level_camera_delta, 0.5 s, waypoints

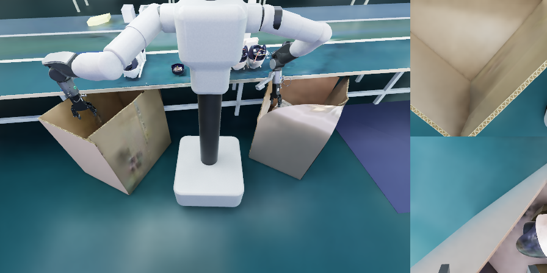R 460 860 1036, 12 92 -38, -28 40 87, 70. L -608 687 749, 0 100 2, 96 -1 29, 66. Camera 748, -1 75 66, 100 1 0

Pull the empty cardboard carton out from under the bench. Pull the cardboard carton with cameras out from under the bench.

R506540488500500501500 L492607490490502487499
